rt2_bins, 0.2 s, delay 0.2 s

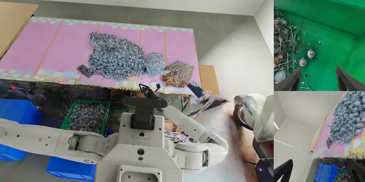R 534 15 177, 70 71 4, 30 -25 -92, 89. L 130 436 -107, 14 -39 -91, -94 -34 0, 55. Camera -165 14 1214, 54 3 -84, 9 -100 2

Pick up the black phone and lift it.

0 128 128 128 128 128 128 0 136 128 149 118 124 143 96
